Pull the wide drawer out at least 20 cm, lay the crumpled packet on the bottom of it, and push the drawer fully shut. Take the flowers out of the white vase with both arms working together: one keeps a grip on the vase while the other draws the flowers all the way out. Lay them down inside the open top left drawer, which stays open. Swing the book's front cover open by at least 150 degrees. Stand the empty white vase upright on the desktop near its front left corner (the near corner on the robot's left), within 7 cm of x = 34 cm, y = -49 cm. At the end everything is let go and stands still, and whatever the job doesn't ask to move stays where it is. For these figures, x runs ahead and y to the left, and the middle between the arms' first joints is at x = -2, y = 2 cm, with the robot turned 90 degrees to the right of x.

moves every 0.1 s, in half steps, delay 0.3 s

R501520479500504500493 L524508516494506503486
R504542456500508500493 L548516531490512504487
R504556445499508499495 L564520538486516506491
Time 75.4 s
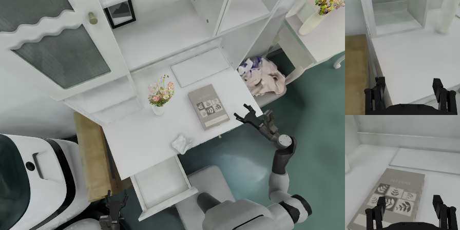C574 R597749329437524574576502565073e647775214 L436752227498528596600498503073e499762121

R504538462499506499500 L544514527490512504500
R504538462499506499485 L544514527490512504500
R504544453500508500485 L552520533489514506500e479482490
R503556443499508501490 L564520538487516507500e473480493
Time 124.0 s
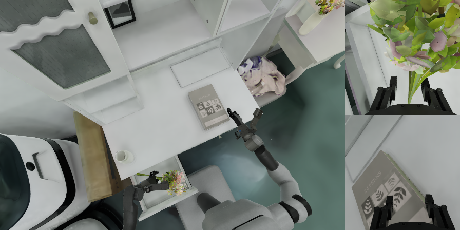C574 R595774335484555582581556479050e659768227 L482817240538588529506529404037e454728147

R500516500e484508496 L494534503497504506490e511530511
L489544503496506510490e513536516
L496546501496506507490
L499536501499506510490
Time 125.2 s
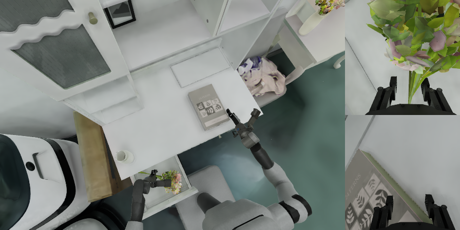C574 R597786337489562578576555467050e654771226 L478839242522595521491524403037e458741155

L503510497
L504510499500502503490
L501506499
hold
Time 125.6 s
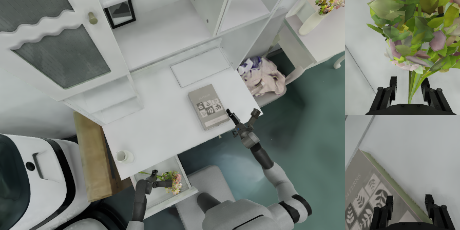C574 R597786337489562578576555467050e654771226 L478841241519596522489524404037e458742155

hold
hold
L501500499500500500514
L501500499500500500513
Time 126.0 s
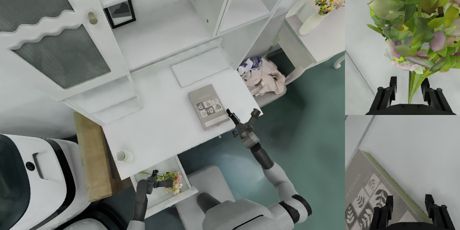C574 R597786337489562578576555467050e654771226 L479842241518596522488524404037e458743155

L499500499500500500511
hold
hold
hold
hold
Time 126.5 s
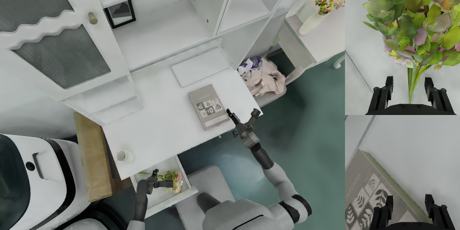C574 R597786337489562578576555467049e654771226 L479842241518596522488524404049e458743155

L492454489
L484408479
L482382482503496500500
L489378486503494497500
L504380493504490490487
L517380500506484483487
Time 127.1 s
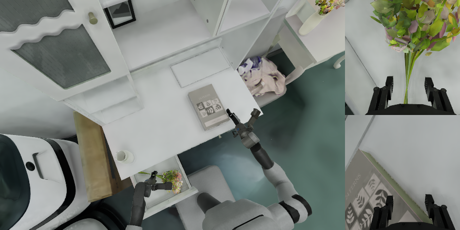C574 R597786337489562578576555467049e654771226 L477831238519596521489524403049e456735150

L525382503507480479475
L527382504507478479482
L537394517509476477469
L545404531510474476478
